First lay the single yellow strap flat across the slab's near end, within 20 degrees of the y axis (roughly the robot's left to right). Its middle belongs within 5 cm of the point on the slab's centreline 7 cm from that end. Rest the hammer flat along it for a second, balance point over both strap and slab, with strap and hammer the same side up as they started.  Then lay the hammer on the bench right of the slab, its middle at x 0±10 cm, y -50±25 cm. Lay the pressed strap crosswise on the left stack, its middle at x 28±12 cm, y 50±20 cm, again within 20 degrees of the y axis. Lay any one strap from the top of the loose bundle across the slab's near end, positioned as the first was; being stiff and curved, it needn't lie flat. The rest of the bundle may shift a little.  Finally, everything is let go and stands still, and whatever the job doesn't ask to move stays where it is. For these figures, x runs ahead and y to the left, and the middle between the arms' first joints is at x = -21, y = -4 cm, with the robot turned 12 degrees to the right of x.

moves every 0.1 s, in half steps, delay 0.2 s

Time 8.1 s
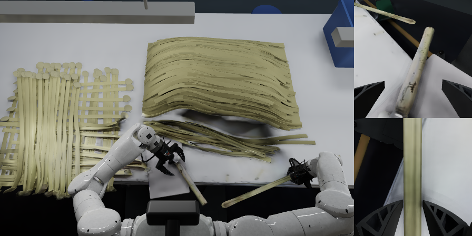C566 R648797296484599494466500594028e619682251 L505779306554571454432504426090e414725279

L503518515516526518500e533466553
L497514517514520517500e526470540
L496510515512514514500e521476529
L497506510506510508500e513486518
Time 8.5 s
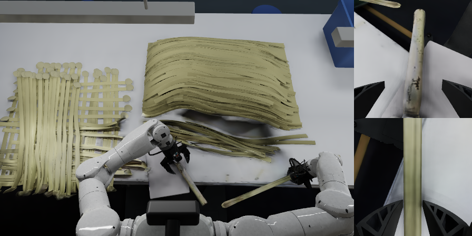C566 R648797296484599494466500594028e619682251 L506783308536581454420501440090e421719290

L499502506502504503500e507494507
hold
hold
hold
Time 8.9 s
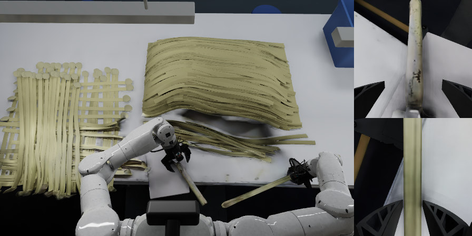C566 R648797296484599494466500594028e619682251 L506784309531584455418500443090e423717293

hold
L502504499500500500482
L500506497500502500482
L500508497500502500489
L499510498e494472516
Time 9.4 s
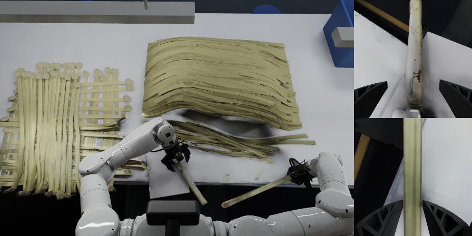C566 R648797296484599494466500594028e619682251 L506784309531584455417500444073e423716293

L499510498e493466522
L490508507
L496508505
L498508501
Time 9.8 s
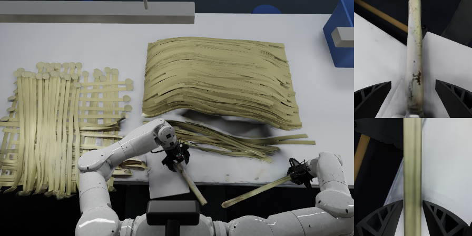C566 R648797296484599494466500594028e619682251 L506786309531584455417500444072e422713295

L499508498e499476516
L499510498500502500500e500472517
L492508506
L498504504
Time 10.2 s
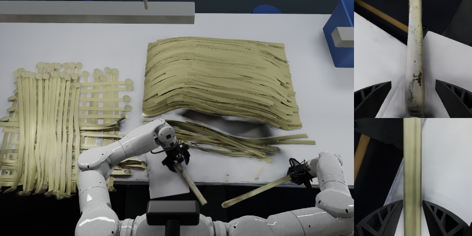C566 R648797296484599494466500594028e619682251 L506787308530584454417500445072e422711296

L500504500
L500506500e503482510
L499510498e504480512
L497508502
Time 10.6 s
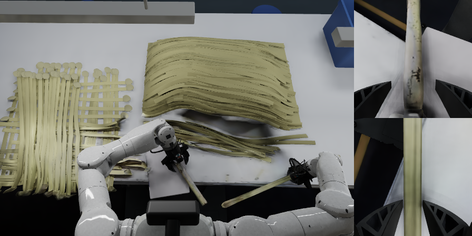C566 R648797296484599494466500594028e619682251 L506788308531583454417500445072e423709298

L498506501500502500500
L500508500
L500508500
L499510498e505488507
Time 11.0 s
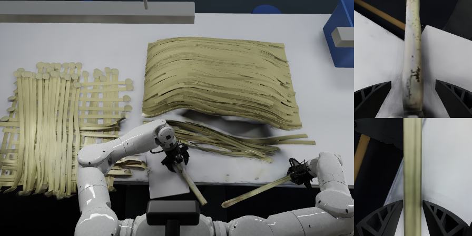C566 R648797296484599494466500594028e619682251 L506790308530584454416500445072e423707299

L499510498e504486509
L497508502
L501506502501502502500
L500504500
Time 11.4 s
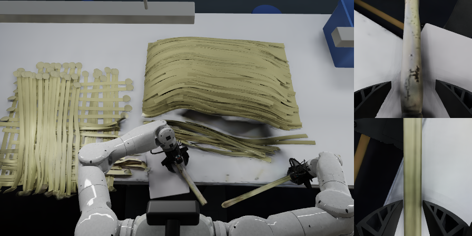C566 R648797296484599494466500594028e619682251 L505791308530584454416500445072e424706300

hold
hold
hold
L498502501500500500460
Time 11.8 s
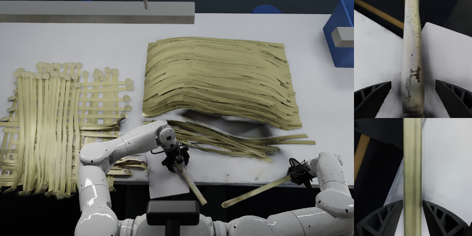C566 R648797296484599494466500594028e619682251 L506792308529584454416500446072e424706300

L500500500500500500460
L500500500500500500460
L500500500500500500461
L500500500500500500469
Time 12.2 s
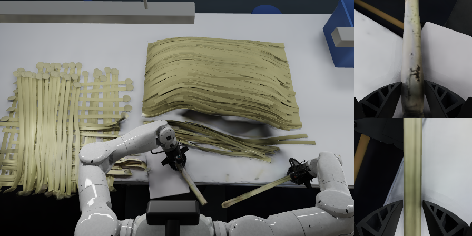C566 R648797296484599494466500594028e619682251 L506792308529584454416500446031e424706300

L500500500500500500469
L500500500500500500469
L497478502500488500490
L495456503500476500490
L483440514500466497490
